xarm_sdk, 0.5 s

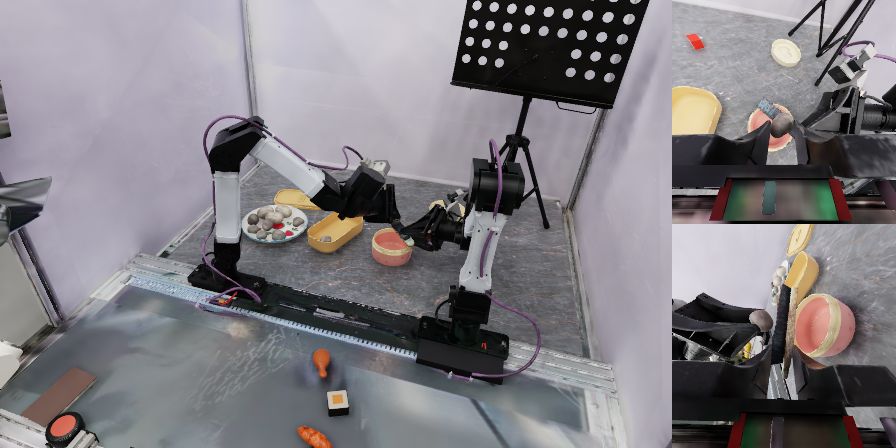R 246 -119 104, 30 94 -18, 33 -28 -90, 32. L 260 -69 145, 87 -34 -36, -24 -92 29, 35. Camera -778 -256 817, 79 26 -56, 32 -95 0
right.set_servo_cartesian([246.2, -118.7, 104.1, -101.1, -23.2, -13.3])
right.set_gripper_position(325)
left.set_servo_cartesian([260.4, -69.1, 145.2, 141.1, -62.1, 20.8])
left.set_gripper_position(358)

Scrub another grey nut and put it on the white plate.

right.set_servo_cartesian([247.1, -117.6, 111.4, -99.4, -26.7, -12.9])
right.set_gripper_position(0)
left.set_servo_cartesian([268.5, -63.2, 144.2, 141.9, -62.5, 21.5])
left.set_gripper_position(0)
